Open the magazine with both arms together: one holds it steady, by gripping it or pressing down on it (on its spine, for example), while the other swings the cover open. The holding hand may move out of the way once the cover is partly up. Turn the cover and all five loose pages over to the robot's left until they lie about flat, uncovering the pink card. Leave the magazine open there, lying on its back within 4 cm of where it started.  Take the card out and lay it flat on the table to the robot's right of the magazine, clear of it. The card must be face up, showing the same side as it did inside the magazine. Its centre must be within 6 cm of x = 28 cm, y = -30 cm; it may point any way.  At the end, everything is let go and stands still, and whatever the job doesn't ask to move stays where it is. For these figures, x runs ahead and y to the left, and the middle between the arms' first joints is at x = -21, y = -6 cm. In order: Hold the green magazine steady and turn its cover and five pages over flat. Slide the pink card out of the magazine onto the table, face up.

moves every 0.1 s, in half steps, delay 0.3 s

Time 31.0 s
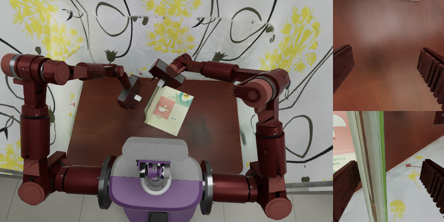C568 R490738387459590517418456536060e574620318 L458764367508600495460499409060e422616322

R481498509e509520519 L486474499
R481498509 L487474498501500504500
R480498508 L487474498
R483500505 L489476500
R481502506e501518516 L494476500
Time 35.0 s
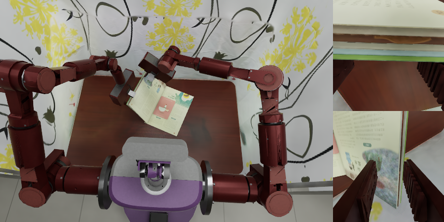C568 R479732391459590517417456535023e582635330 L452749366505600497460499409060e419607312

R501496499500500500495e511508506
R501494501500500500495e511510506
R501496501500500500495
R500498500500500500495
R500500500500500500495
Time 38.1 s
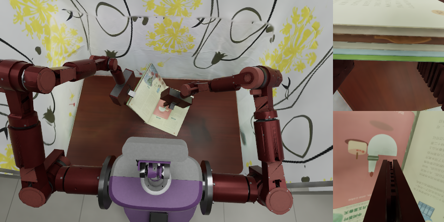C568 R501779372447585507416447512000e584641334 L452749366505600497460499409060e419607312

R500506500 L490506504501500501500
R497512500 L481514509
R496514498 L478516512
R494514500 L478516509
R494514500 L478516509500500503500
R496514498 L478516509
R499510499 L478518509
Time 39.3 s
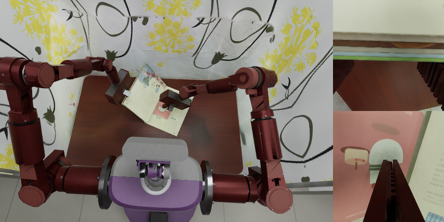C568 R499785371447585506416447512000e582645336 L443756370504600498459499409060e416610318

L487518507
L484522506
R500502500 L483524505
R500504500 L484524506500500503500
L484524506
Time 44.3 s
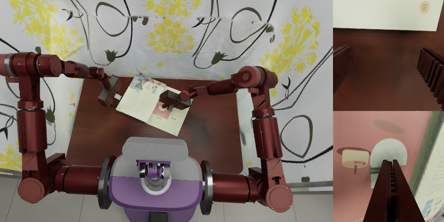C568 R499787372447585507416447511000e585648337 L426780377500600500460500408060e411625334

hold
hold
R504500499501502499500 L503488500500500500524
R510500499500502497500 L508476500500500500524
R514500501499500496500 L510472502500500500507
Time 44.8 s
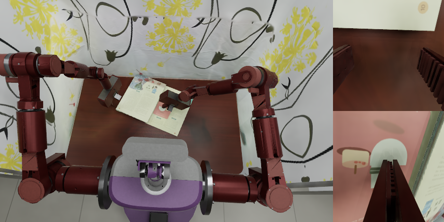C568 R499787372447585507416447512000e585648337 L426780377500600499460499408069e411624333

R510500502 L507482502
R517500501502500496500 L507486502500500500508
R527500500500500494500 L508486500500500500508
R531502501499500493500 L508486500
R527500500499500493500 L510486502
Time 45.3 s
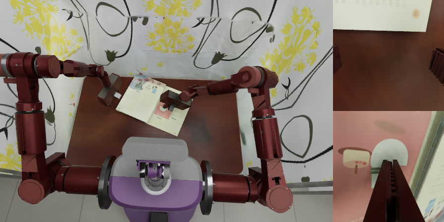C568 R502787372449586508415449512000e585646337 L427775377499600499460499409089e412622331

R530500500500500492500 L510484502
R518500499 L507490499
R518500499499500496500e510498499 L508492500
R524500500497500494500e513498499 L511488500
R530502500499498493500 L513486499
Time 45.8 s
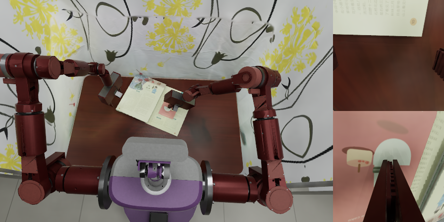C568 R509787372455589507412454513000e585643335 L429772377499600499460499409091e414620329

R530502500499500493500 L513486502
R530500500499500493500 L513488502
R520500501 L508492500
R520500501500500494500 L508492500
R525500501499500493500 L511488500
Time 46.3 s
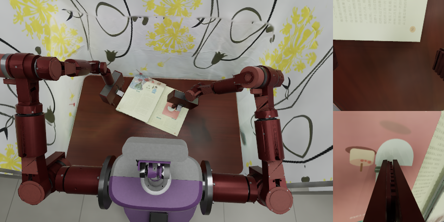C568 R516787372460592506409460513000e586641334 L432769377499600499460499409091e415618327

R530500500499500493500 L511486500
R530500500499500493500 L511486500
R530500500500500492500 L511486500
R518500499 L507490502
R518500499499500496500e514500501 L503488500
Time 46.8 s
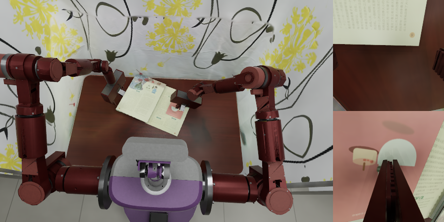C568 R523787372466594505407465513000e586639333 L435766377499600499460499409091e417617325

R525500501499500493500e517500501 L503484500
R531500501499500493500 L503482500
R530500500499500493500 L503482500
R530500500499500493500 L501482501
R517500501 L500488500
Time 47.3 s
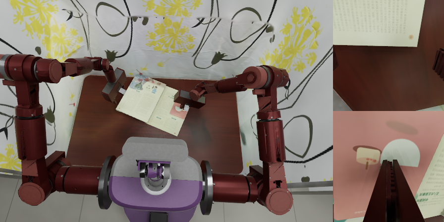C568 R529787371471596504405471514000e587638333 L436762377499600499460499409091e417615323

R517500501500500494500 L500496500
R527502500499500493500
R531502498499500493500e510498499
R527500500499500493500
R530500500499498493500
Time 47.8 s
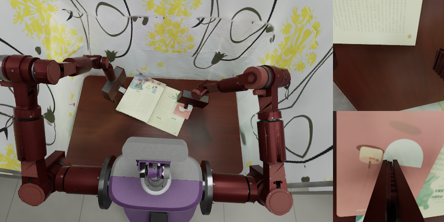C568 R535787371477597503404476514000e588637332 L436760377499600499460499409091e417614322

R520500501
R520500501500500494500
R526502498499500493500
R530502500499500493500
R528502501499500493500
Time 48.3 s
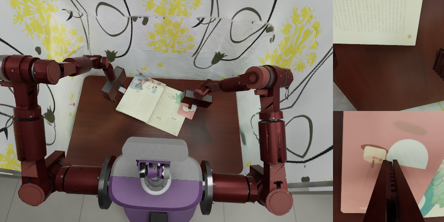C568 R542787371482598502403482514000e589636331 L436760377500600499460499409091e417614322

R530502500500500492500
R520500501
R518500499499500496500e518502502
R527500500500500494500e521504502
R530502500499500493500
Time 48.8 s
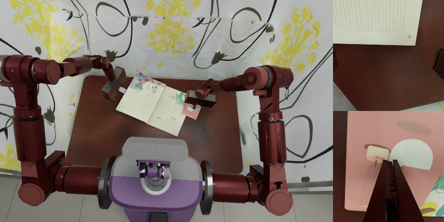C568 R548788371488599502402488514000e589635331 L436760377500600499460499408091e417614322

R530502500499500493500
R530502500499500493500
R518500499
R518500499500500494500
R527500500499500493500
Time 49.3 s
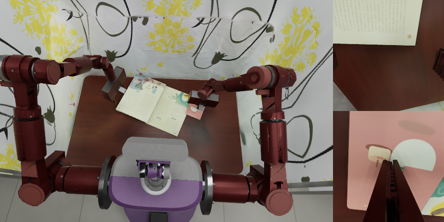C568 R554788371493600501401493514000e590635331 L436760377500600499460499408091e417614322

R530502500499500493500e510502502
R528502501499500493500
R528500501499500493500
R518500499
R507490499
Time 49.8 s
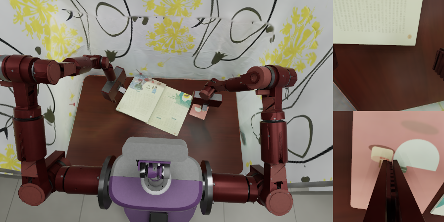C568 R562788371500600500401500514000e591634331 L436760377500600499460499408091e417614322

R503478500
R496474501500500500540
R489476502501500499540
R487480501501500499527
R489482502500500500505e512494495
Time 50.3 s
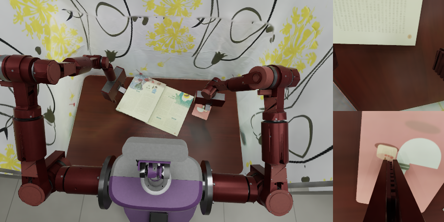C568 R564785371502600500401502514029e592633330 L436760377500600499460499408091e417614322

R491484502e519496496
R491484502
R493488501
R496488501501500501540
R499488501500500500540
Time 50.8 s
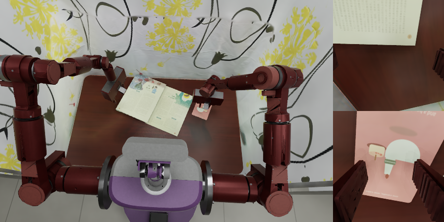C568 R561781370502600499401502514044e593631328 L436760377500600499460499408091e417614322

R499488501500500500527
R497490500500500500507
R497490503
R497490503
R499492501
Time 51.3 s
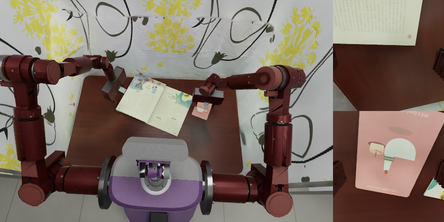C568 R560778370502600499401502514091e593629327 L436760377500600499460499408091e417614322

R499492501
R499494501
R499494501
R500494500
R500494500
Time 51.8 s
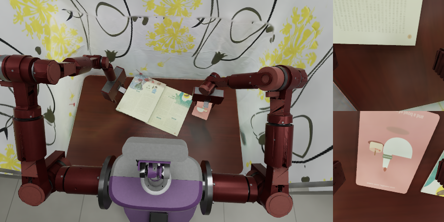C568 R560776370502600499401502514091e593628326 L436760377500600499460499408091e417614322

R499494501
R499496501
R499496501
R499494501
R499494501e510500499
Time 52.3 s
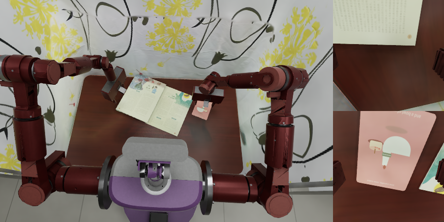C568 R560775371502600500401502514091e594627325 L436760377500600499460499408091e417614322

R499494501e510500499
R499494501
hold
hold
hold
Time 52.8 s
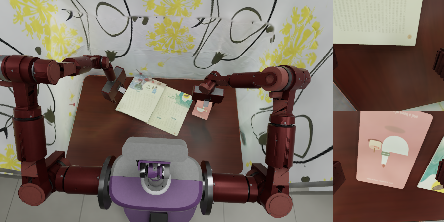C568 R559773371502600499401502514091e595627325 L436760377500600499460499408091e417614322

hold
hold
hold
hold
hold
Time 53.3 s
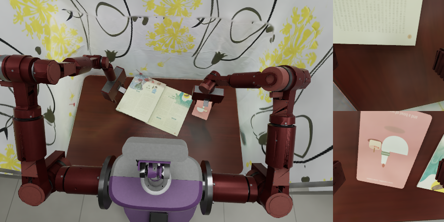C568 R559773371502600499401502514091e595627325 L436760377500600499460499408091e417614322

hold
hold
hold
hold
hold
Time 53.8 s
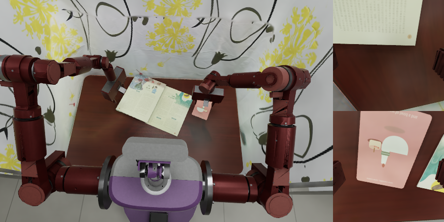C568 R559773371501600500401502514091e595627325 L436760377500600499460499408091e417614322

hold
hold
hold
hold
hold
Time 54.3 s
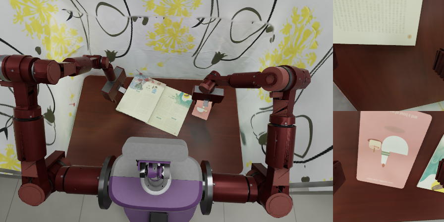C568 R559773371501600500401502514091e595627325 L436760377500600499460499408091e417614322

done
